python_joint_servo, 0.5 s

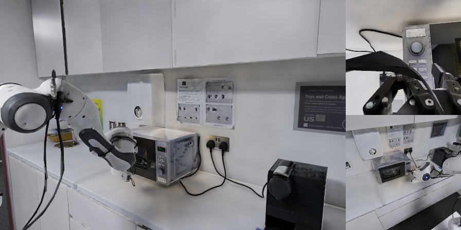R joints -50 17 46 -115 -137 167 131, 713 -29 153, 86 -13 -49, 16 99 3, 46. Camera -96 -770 551, 80 59 -13, 59 -81 -1
arm.servo_j([-0.869, 0.302, 0.808, -2.012, -2.391, 2.918, 2.286])
arm.gripper.move(0.046)

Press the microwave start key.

arm.servo_j([-0.894, 0.160, 0.820, -2.133, -2.378, 2.871, 2.371])
arm.gripper.move(0.088)
